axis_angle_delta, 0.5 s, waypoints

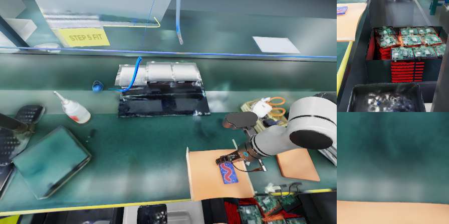R 191 -233 19, -5 0 -100, 7 -100 0, 53. L -45 79 -35, 0 -77 -64, -100 0 0, 2. Camera 135 34 529, 49 -8 -87, -5 -100 7

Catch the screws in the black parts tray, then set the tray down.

right position: 0.0 0.0 0.0; gripper: 1.3
left position: -0.4 2.1 5.9; rotation: 0.80 0.10 -0.59 0.5; gripper: 0.0
